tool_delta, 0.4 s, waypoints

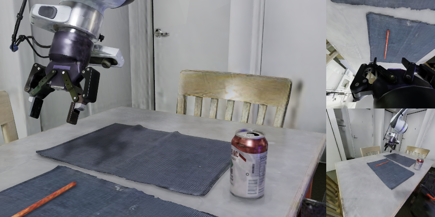R -203 177 638, -21 89 -40, 89 1 -45, 88. Camera 323, 0 23 97, 100 0 0

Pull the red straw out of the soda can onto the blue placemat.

R499505496499501500501
